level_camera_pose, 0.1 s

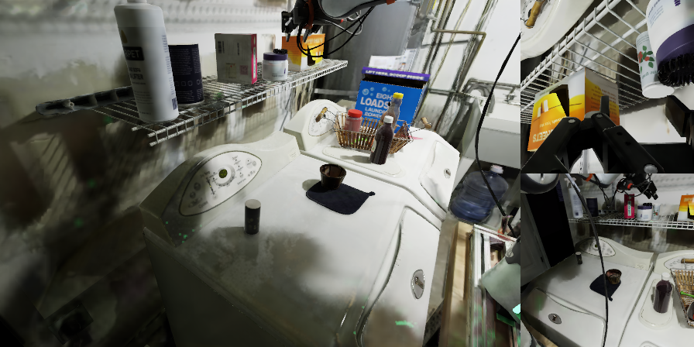R 126 62 985, -9 74 67, -99 1 -14, 54. Camera 505, 2 53 85, 100 -3 0
R531515496491574567401501486054

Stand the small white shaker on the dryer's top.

R525516498487571569401499483054
